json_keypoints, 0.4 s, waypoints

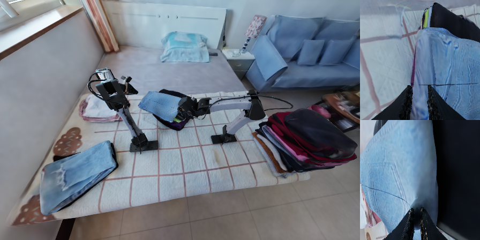R 199 36 178, 65 37 -66, -36 -62 -70, 9. L 388 363 190, 26 -72 -65, -38 -69 62, 19. Camera -272 124 758, 54 -12 -83, -12 -99 6
{"right": {"points": [120.6, -8.5, 257.5, 204.4, 44.7, 188.4, 194.1, 26.8, 168.2]}, "left": {"points": [357.5, 449.1, 267.3, 380.9, 349.4, 201.7, 395.7, 376.0, 177.9]}}

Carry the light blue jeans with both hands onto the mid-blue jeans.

{"right": {"points": [120.7, -8.5, 257.5, 203.4, 42.8, 186.4, 195.1, 28.6, 170.3]}, "left": {"points": [361.9, 462.5, 251.4, 385.6, 357.4, 194.9, 400.1, 382.7, 167.8]}}
